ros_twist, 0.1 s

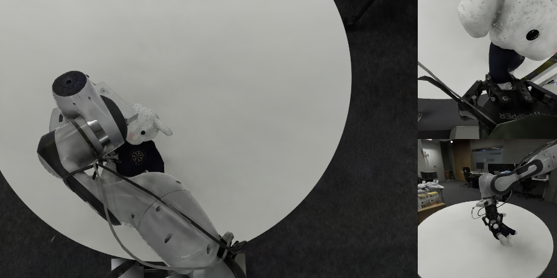R 542 120 148, -31 4 -95, -70 -69 20, 46. Camera 419 -162 1243, 13 0 -99, -4 -100 0

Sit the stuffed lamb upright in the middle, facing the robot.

twist: {linear: {x: -0.031, y: -0.068, z: -0.032}, angular: {x: -0.36, y: -0.27, z: 0.57}}
gripper: {position: 0.006}
